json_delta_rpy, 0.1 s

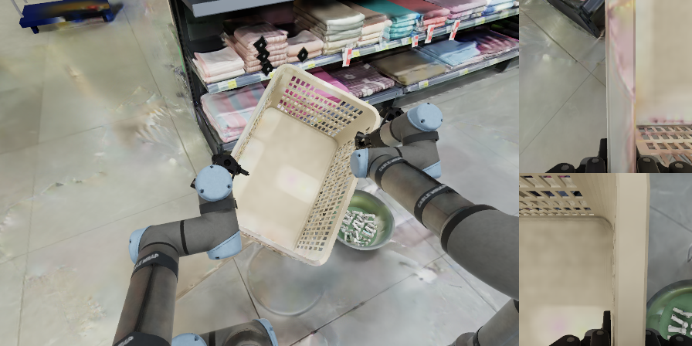R 666 -248 423, 49 22 -84, -24 -90 -37, 18. L 439 256 422, 51 21 -83, -24 -90 -38, 21. Camera -69 71 1107, 66 5 -75, 6 -100 -1

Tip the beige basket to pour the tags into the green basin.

{"right": {"position": {"x": 0.0, "y": 4.8, "z": -3.2}, "rotation": {"roll": -0.5, "pitch": 1.1, "yaw": 0.4}, "grip": 0.00}, "left": {"position": {"x": -3.0, "y": 3.2, "z": -3.2}, "rotation": {"roll": -0.5, "pitch": 1.1, "yaw": 0.4}, "grip": 0.00}}
